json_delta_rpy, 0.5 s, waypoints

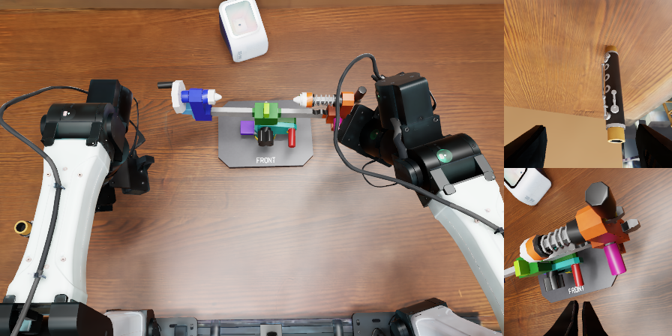R 343 -128 221, 54 26 -80, -27 -85 -46, 4. L 244 333 197, -7 53 -84, -98 -19 -4, 60. Camera 49 44 896, 31 -1 -95, -2 -100 0

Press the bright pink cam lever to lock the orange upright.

{"right": {"position": {"x": 0.9, "y": -4.9, "z": -6.7}, "rotation": {"roll": -16.4, "pitch": -10.4, "yaw": 5.7}}, "left": {"position": {"x": -40.5, "y": 45.1, "z": -49.8}, "rotation": {"roll": 11.9, "pitch": 4.6, "yaw": 0.6}, "grip": 0.62}}
